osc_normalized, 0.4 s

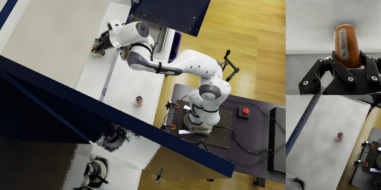R 675 -65 714, 77 0 -64, 0 100 -1, 58. Camera 271 525 1711, 9 -36 -93, -97 -24 0

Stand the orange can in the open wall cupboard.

[0.002, 0.000, -0.001, 0.000, 0.000, 0.000, -1.00]
